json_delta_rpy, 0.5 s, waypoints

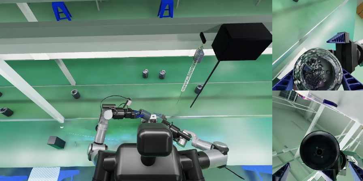R 358 -58 229, 58 82 2, -71 51 -49, 93. L 388 21 262, 19 -92 -34, -69 -37 62, 69. Camera -107 36 1345, 55 2 -83, 0 -100 -3

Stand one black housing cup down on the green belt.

{"right": {"position": {"x": -1.3, "y": -6.3, "z": 2.8}, "rotation": {"roll": -1.6, "pitch": -2.7, "yaw": 0.6}}, "left": {"position": {"x": 5.4, "y": 12.6, "z": -0.5}, "rotation": {"roll": 2.6, "pitch": 0.1, "yaw": 1.7}, "grip": 0.45}}
